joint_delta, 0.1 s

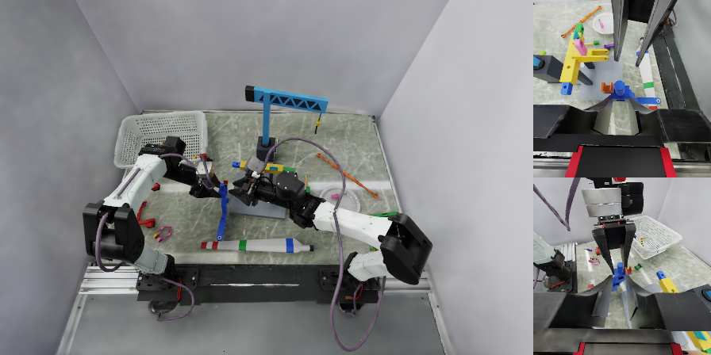R joints 54 80 47 28 -15 -1, 229 80 242, 36 93 -9, 93 -37 -1, 27. L joints -8 88 70 -70 64 87, 247 134 187, -11 -90 -42, -99 11 1, 32. Camera -150 -2 952, 50 -2 -86, 0 -100 2

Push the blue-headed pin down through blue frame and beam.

R505527512520504503501 L500500500500500500468
